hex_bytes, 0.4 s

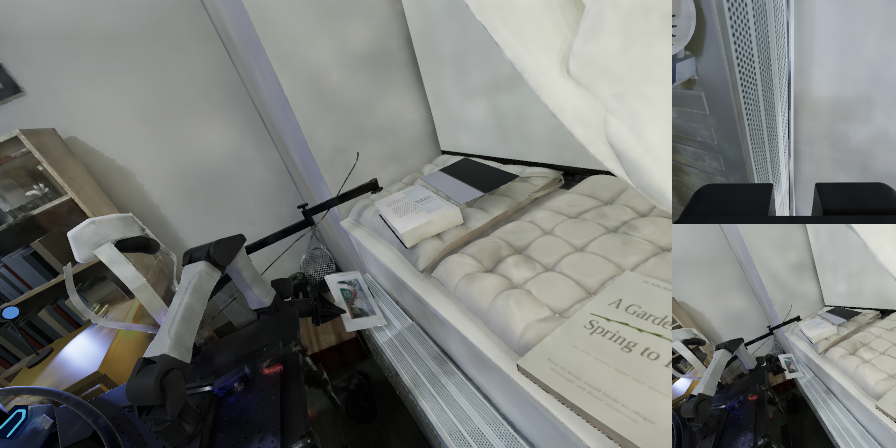R -233 598 669, 91 39 16, 38 -92 10, 2. Camera 457, -18 42 89, 92 39 0

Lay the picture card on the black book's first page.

873A367F0B5E97C6E2FFF
